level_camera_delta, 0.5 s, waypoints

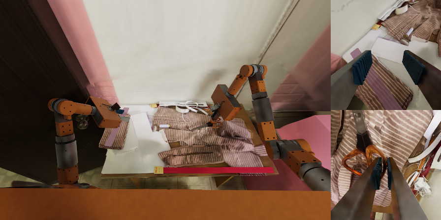R 265 613 456, -17 99 -4, -19 1 98, 9. L -205 571 434, 53 74 42, 62 -1 -78, 52. Base. Camera 699, 0 77 64, 100 0 0

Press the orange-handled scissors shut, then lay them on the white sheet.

R495499499500500500491 L487500495500498500501 B500500500
